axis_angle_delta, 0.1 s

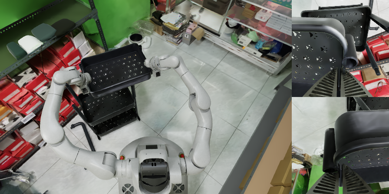R 757 18 815, 65 32 -69, -36 93 9, 5. L 599 442 812, 52 11 -85, -34 94 -9, 4. Camera -138 21 1786, 52 1 -85, -3 -100 -3

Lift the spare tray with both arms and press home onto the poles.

right position: -0.2 5.6 -0.1; rotation: -0.25 -0.17 0.95 2.1; gripper: 0.0
left position: -2.0 5.5 0.0; rotation: 0.11 -0.24 0.97 2.6; gripper: 0.0
